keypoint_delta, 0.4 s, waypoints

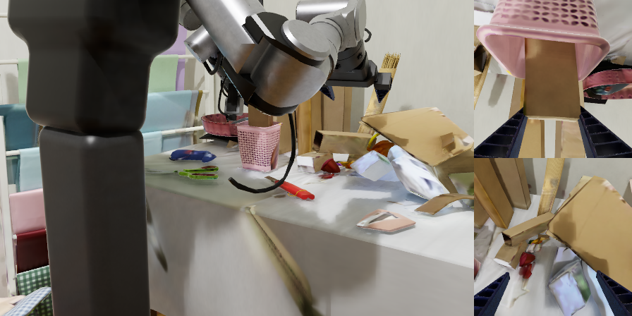R 271 140 1223, 34 56 76, 91 0 -41, 103. L 61 185 1422, 39 70 60, -87 8 48, 58. Camera 350, 0 22 97, 100 0 0

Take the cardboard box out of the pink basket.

L492385494538495481467501520
